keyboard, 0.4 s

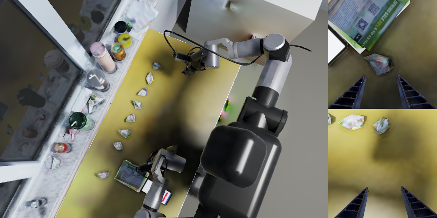R 111 1318 471, -42 90 12, 27 0 96, 57. L -54 1379 -49, -33 94 -9, -29 -1 96, 55. Camera 1429, 0 98 18, 100 0 0

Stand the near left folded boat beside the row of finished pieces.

L> a10 f29 s4 z3
